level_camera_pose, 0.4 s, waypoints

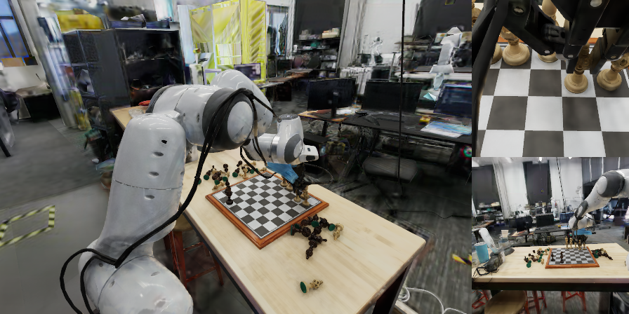R 231 544 797, 18 98 12, 58 -1 -82, 21. Camera 611, -2 43 90, 100 5 0
R558636449518598512558499418021

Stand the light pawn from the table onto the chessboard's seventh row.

R558636450518598513557500418000
